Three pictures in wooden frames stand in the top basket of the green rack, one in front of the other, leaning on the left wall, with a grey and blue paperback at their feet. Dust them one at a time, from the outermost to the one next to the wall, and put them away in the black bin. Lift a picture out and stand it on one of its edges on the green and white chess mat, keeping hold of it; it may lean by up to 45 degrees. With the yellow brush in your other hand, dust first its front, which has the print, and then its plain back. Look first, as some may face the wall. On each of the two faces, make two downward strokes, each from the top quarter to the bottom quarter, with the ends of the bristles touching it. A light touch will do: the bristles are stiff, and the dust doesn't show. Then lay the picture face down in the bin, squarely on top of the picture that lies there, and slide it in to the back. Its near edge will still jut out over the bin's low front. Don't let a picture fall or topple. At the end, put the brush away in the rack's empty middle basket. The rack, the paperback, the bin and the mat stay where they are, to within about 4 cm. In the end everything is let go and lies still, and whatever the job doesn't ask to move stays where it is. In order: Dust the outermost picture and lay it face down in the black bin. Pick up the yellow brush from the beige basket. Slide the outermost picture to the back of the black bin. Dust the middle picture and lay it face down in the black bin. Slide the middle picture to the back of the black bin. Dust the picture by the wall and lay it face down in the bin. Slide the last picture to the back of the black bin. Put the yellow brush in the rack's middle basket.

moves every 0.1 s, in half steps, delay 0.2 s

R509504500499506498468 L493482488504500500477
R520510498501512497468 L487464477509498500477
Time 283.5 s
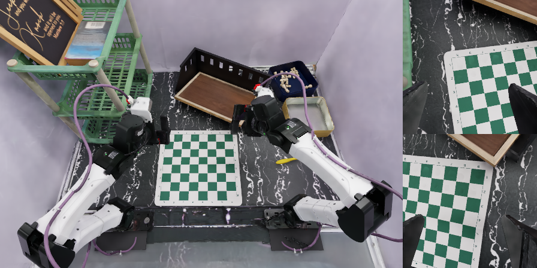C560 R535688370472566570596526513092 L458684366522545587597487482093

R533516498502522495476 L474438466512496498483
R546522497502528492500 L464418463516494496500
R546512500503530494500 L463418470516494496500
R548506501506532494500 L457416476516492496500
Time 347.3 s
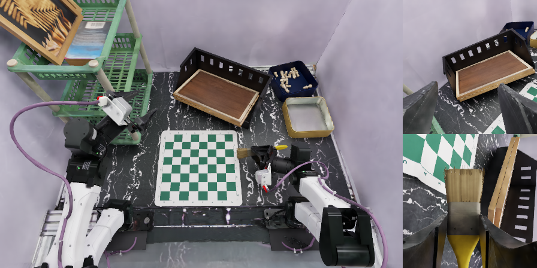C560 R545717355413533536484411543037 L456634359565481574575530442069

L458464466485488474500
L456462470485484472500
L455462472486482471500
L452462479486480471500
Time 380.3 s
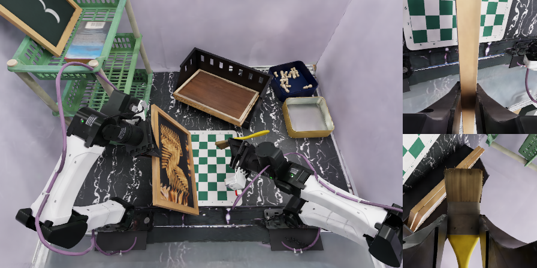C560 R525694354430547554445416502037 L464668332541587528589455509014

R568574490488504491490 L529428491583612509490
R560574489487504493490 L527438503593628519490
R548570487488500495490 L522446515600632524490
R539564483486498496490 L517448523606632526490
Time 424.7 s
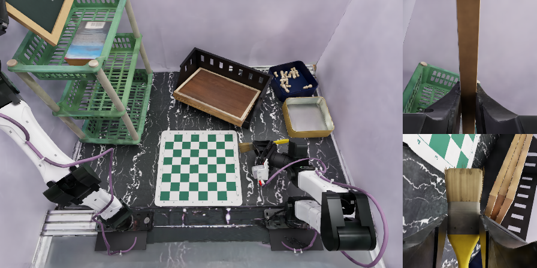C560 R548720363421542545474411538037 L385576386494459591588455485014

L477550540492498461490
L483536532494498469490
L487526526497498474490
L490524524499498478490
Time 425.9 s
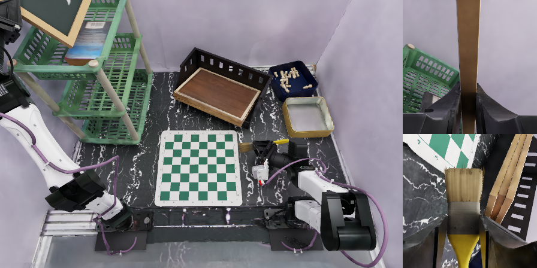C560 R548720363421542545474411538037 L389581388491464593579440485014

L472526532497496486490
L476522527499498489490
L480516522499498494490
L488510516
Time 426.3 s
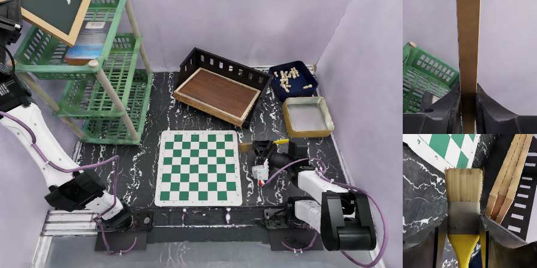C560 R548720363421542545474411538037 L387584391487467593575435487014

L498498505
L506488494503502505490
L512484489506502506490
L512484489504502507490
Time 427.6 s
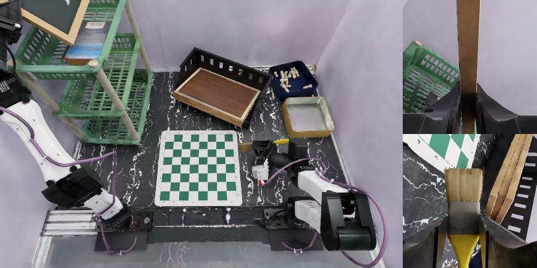C560 R548720363421542545474411538037 L385585393486467593574434488014

L503500496
hold
L498506501
L496506505
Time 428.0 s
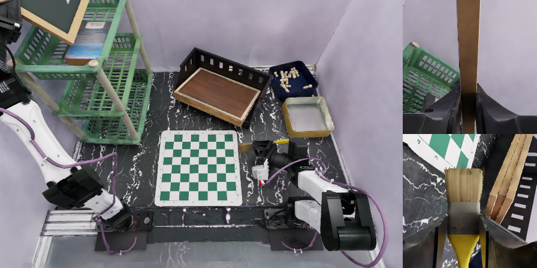C560 R548720363421542545474411538037 L386583392487466593575435487014

L494508506
L496508505
L496506505
L496504505
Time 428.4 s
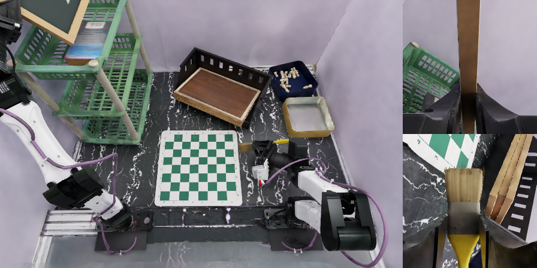C560 R548720363421542545474411538037 L386584392487466593575435487014

L496504505
L497502504
L497502504
L509492500499506494490
L520480496495510487490
L548474487489518481490
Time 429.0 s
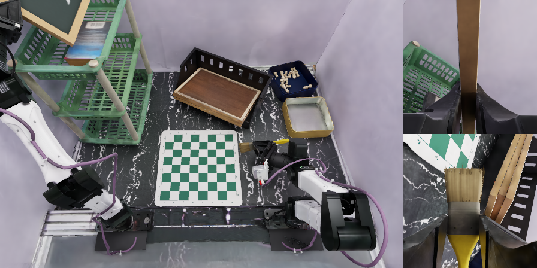C560 R548720363421542545474411538037 L387583391487467593575435487014

L568478483485526476490
L583506484475532475490
L585532488468534474490
L566550500464530476490
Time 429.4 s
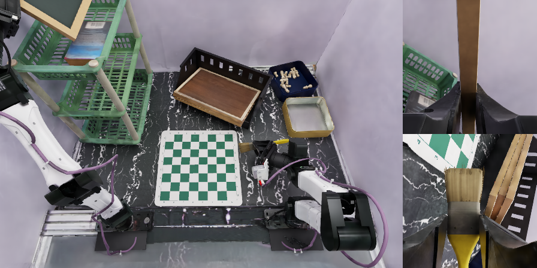C560 R548720363421542545474411538037 L396574386493467594572433481014

L560566506462530480490
L560572506461528483490
L565574503460530486490
L574574493462530494490
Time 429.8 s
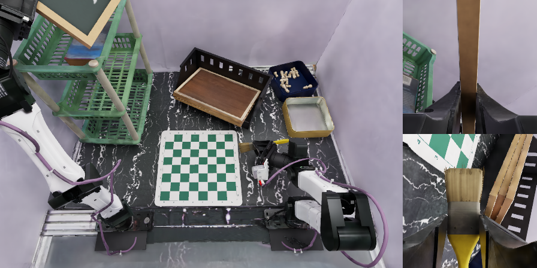C560 R548720363421542545474411538037 L409576382505477597566428479014

L577570487466530501490
L578572484466530505490
L557560487472522504490
L559554479476522506490
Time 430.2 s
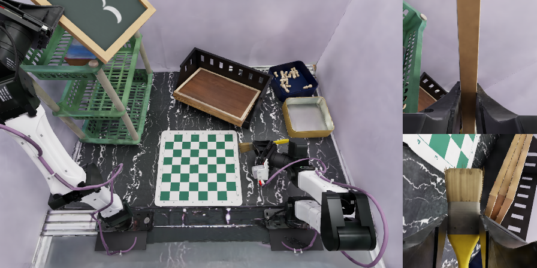C560 R548720363421542545474411538037 L422584379520492598563424482014

L559560483475522509490
L568570478472524511490
L556558481477520508490
L553558475478518510490
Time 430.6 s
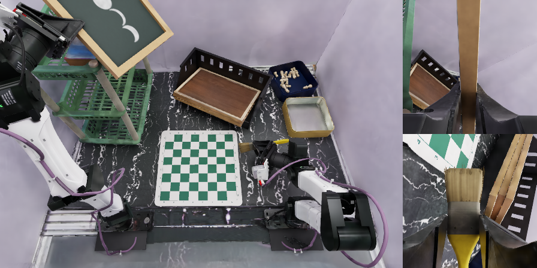C560 R548720363421542545474411538037 L431590376529501596564425482014

L553560473479518512490
L564570471476522515490
L551564481479518512490
L549568482477518513490
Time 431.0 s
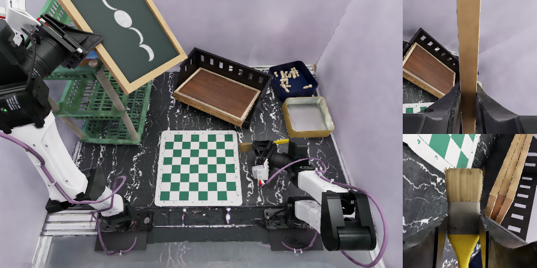C560 R548720363421542545474411538037 L442597371539512591567428480014

L547574486476516515490
L554580482476520518490
L545568486478518514490
L543570483478516514490
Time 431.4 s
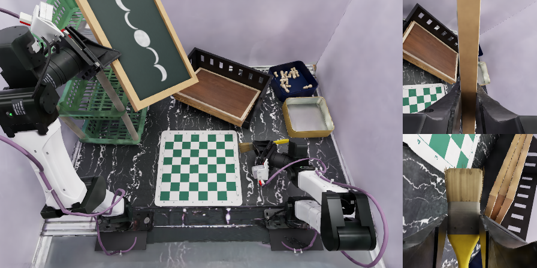C560 R548720363421542545474411538037 L450605366546523586571432480014

L542570481479516516490
L550582479476518518490
L542566481480516513490
L539570483478516514490
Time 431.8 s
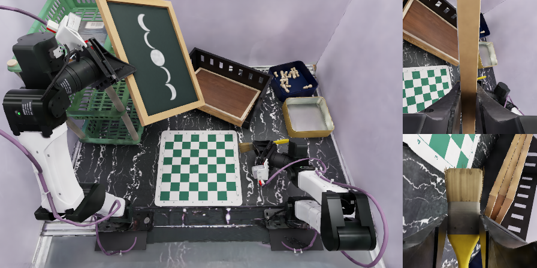C560 R548720363421542545474411538037 L457613363550532580574436480014

L536574482477516517490
L545586478476518518490
L538572481478516514490
R495496496 L534576479475516514490
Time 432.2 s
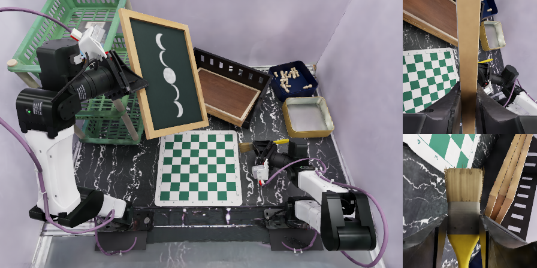C560 R548720363421542545474411538037 L464623359554545571578441479014

R490490494502500499490 L528576480476514515490
R485486490503502496490 L534590479473516517490
R477484483502502495490 L536602473468518517490
R474488478499502494490 L532606471466516517490
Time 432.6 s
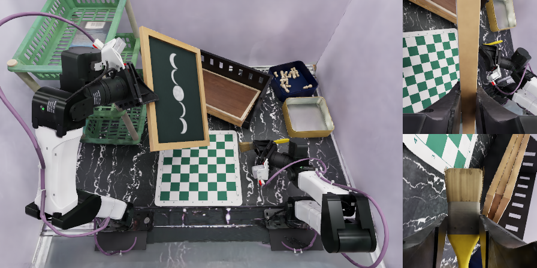C560 R548718363421540546474410535037 L468632356554554564581445479014

R478492476494504494490 L521604472465512515490
R476494472493506492490 L512604473466510512490
R473490472492508490490 L506604474465508508490
R472488474495508491490 L501598477467506507490
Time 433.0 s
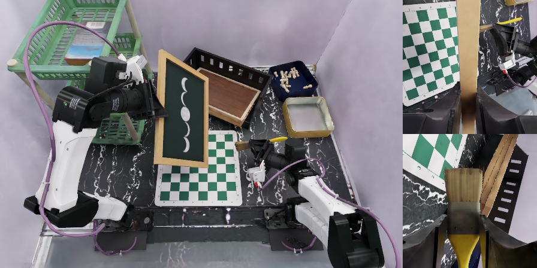C560 R541712359421540546470409529037 L471648352552569550585450483014

R470480475497510490490 L499594482468502504490
R470470478499512489490 L500590488470500500490
R472464483500512491490 L500580491473500497490
R471452484503512489490 L497580499472494495490
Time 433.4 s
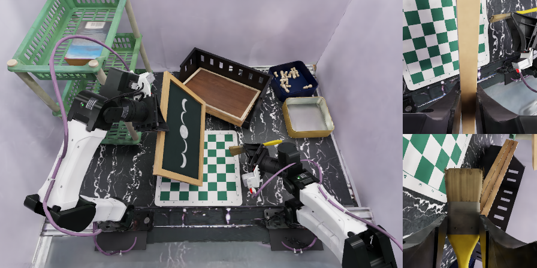C560 R535711354421544544466410529037 L470660350547578542587453488014

R470450482505514488490 L499578507471492493490
R476460486503514489490 L506564506475494491490
R472456483506514490490 L512558505471498493490
R473454485508516489490 L520556507469500494490
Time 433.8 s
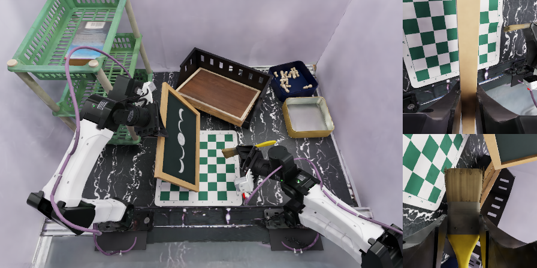C560 R527703348422546542461411524037 L467671352543582538589455496014

R475454488510516492490 L521552505468502495490
R464446484511512494490 L519556501466500496490
R466446489510516492490 L518554495466500496490
R470452491508514493490 L514544488469500494490
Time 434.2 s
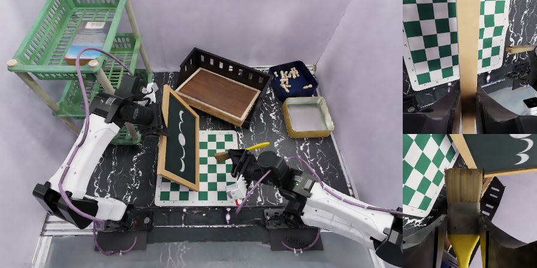C560 R521698343424548544457412521037 L469676356541585534590457499014

R461444487510512497490 L514546483471500493490
R461446487511512496490 L512548477471500493490
R469452490510510497490 L511544474473500492490
R459448488511508499490 L519542460472500495490
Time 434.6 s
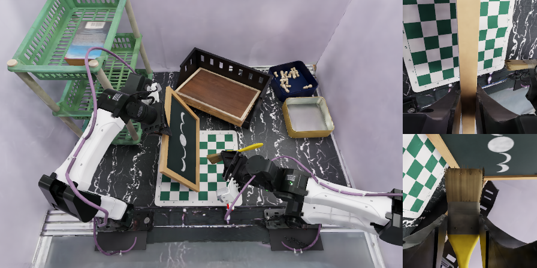C560 R513693338427552544450415517037 L469680357540586531591458500014

R462452494510510501490 L525538450475500496490
R463458491509508500490 L526534447475500496490
R461460492508506502490 L522534444476500497490
R469462497508508502490 L514528447478498498490
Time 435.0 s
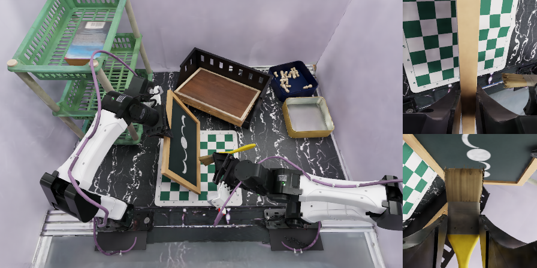C560 R506689335428552545448416514037 L472683355540587529591458501014

R470464499506508503490 L511528450479498500490
R471468498506506503490 L510528451479498500490
R482472501506506506490 L506526458479496500490
R485474502506506506490 L501528465479496500490
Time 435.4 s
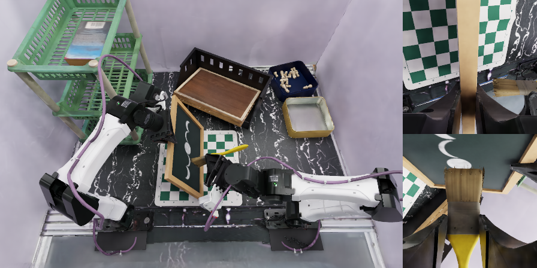C560 R501686333428553546446416512037 L474684352541587527591458500014

R483474502506506506490 L497526470481496499490
R478472501506504506490 L498528471481496499490
R477470499506504506490 L497528470481498499490
R477468499504504507490 L497528470481498499490
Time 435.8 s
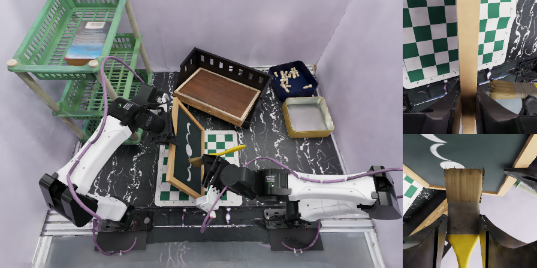C560 R499686333429553546445417511037 L475685351540587527591458501014

R479468500505504509490 L497524470481498499490
R485472502505504509490 L497524470481498499490
R492476502504506507490 L497522470481498499490
R493474504504506507490 L497522470481498499490
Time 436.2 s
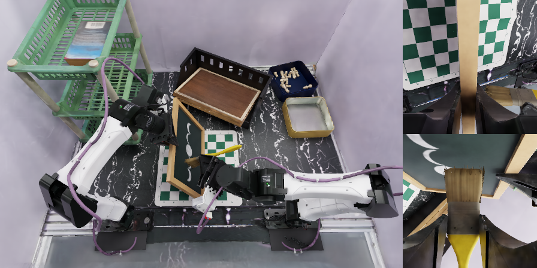C560 R498686332429553545445417511037 L475686351541587528591458501014

R493474504504506507490 L497522470480498502490
R493476504504506507490 L497520470480498502490
R495480503504504507490 L498518471480500502490
R496486502503504505490 L496518472483502502490
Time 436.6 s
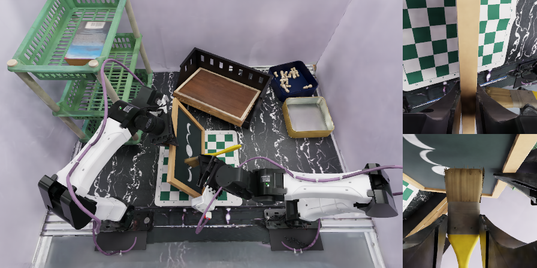C560 R497684333429552547446416510037 L475686351541587528590457503014

R497490504 L495516475484502504490
R496492502 L495514478486502503490
R496494502 L493512483489502504490
R497496499 L493510488491500505490
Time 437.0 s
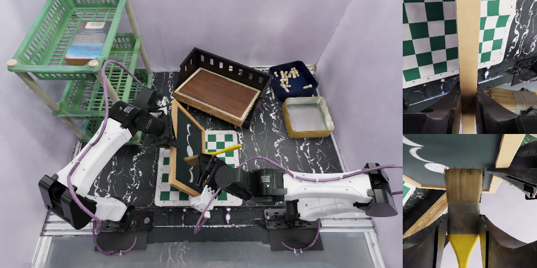C560 R497683333429551549447416510037 L475687349542587524590456504014

L494510494494500506490
L494508497
L494506501
L493504504
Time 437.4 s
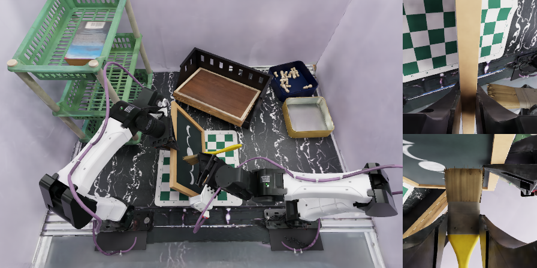C560 R497682333428550549448415510037 L475688347543588521590456505014

L494502506
L494502506
L494502506
L494502506
L496500505
L497500506
L497500506
L497500506
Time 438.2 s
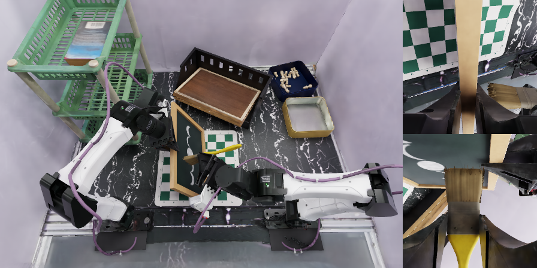C560 R497682333428550549448415510037 L475688347542589519590456505014

L497500506
R477508513503504496490 L497500506
R454514525506510494490 L496500505
R447514507505508497490 L497500504
R455508484505504502490 L497500504
R485504476503502510490 L497500504
R499506478502500515490 L502498504
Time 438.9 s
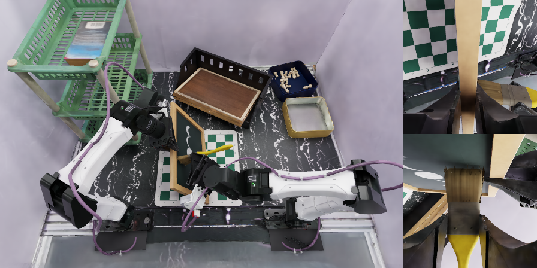C560 R490686334432552552445417510037 L475688347541589520590458506014

R516536484499500514490 L502498504
R532568483499500510490 L502498504
R533570482 L502498504
R538578481 L502498504
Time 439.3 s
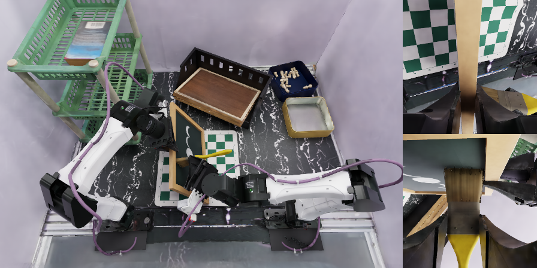C560 R491689331429546553451413509037 L474688347540589520591458506014

R539580483 L504496503
R540582482 L504496503
R542588481496498505490 L504496503
R541586479497498511490 L505496504
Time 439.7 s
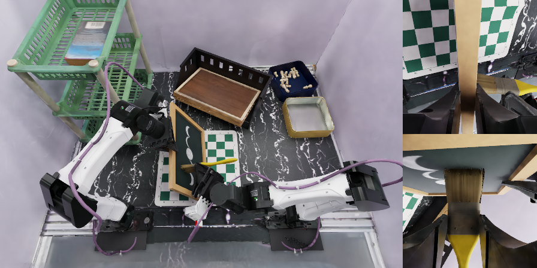C560 R496699328429545554452413509037 L474688347540590520591459506015

R545592478496498514490 L506496503
R546596475497496511490 L506496503
R531572481496496509490 L505496502
R531570485496496502490 L506496503
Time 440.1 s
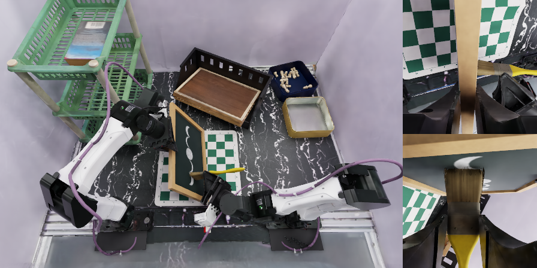C560 R503710326427541555456410509037 L474689347539590520591459505015

R532574484494494494490 L506496503
R543558490494492489490 L506496503
R553538496495490487490 L506496503
R536498516495490487490 L505496502
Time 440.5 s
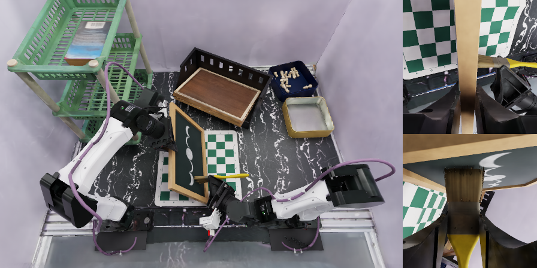C560 R506716325426539555459409509037 L474689347539590520591459505015

R523468538498494488490 L504496503
R511470549499496482490 L504496503
R500470553503496476490 L504498503
R490470549502492474490 L504498503
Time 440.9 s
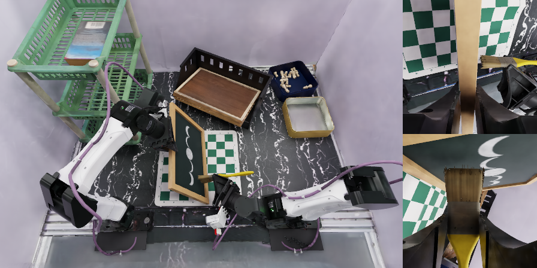C560 R508709329425538554462408511037 L474689347539590520591459506015

R492472543503490476490 L504498503
R487466546502490478490 L504498503
R482464546502488478490 L504498503
R480468543500490479490 L503498501
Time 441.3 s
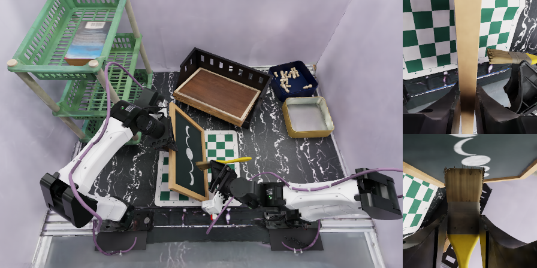C560 R505701337427541554458410511037 L474689347539590520591459506015

R474470544500490479490
R470476544499490478490
R473482542498492480490
R469476547499492482490
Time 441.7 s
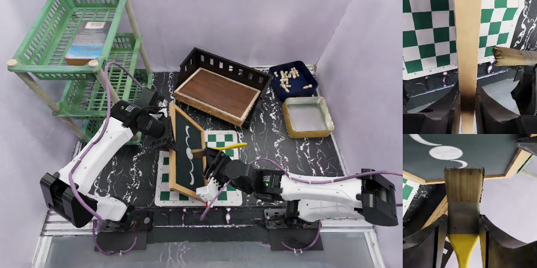C560 R500692345427544553455412510037 L474688347539590520591459506015

R464474547499492482490
R466478546499492482490
R466486542498496485490
R470498537499500487490
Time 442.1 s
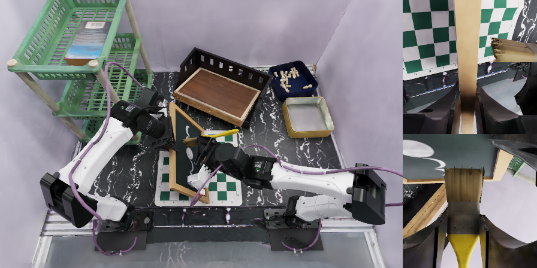C560 R493684353429546553452413510037 L474688347540589520591458506015

R472512507499498489490
R473516481501494493490
R493524474503494496490
R503530476503494501490
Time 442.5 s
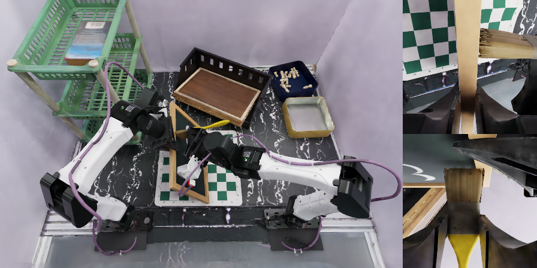C560 R488682357430547553450414510037 L474688347540589520591458506014

R516558475501492502490
R529584470499492503490
R529582470497492499490
R534576474500494500490
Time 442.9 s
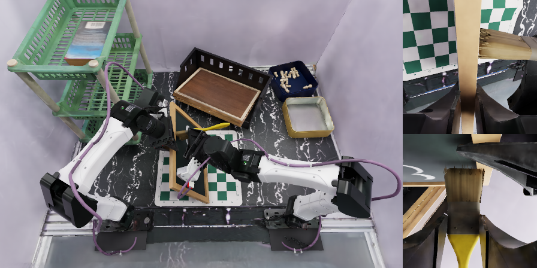C560 R490689354430546555450414509037 L474688348540589520591458506014

R533562477501494506490
R533564477500494504490
R537570475500494509490
R534564474502494515490
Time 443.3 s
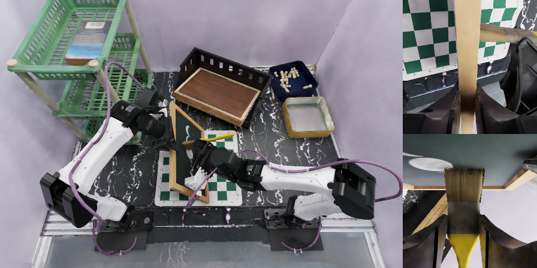C560 R495699352430546554450414509037 L474688348540589520591458506014

R539576472500494516490
R541582471498494513490
R529562477498494513490
R526562481495496507490
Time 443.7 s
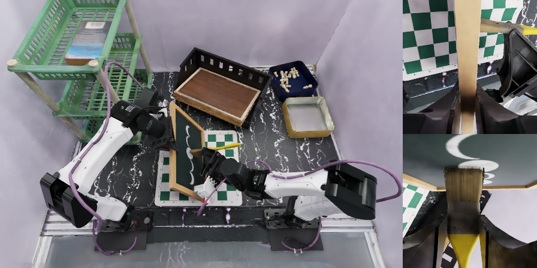C560 R502710349428543555453412508037 L474688348540589521591458506014

R530572479494496501490
R539552480492494490490
R548532483491492480490
R548488487491490475490 L499490498
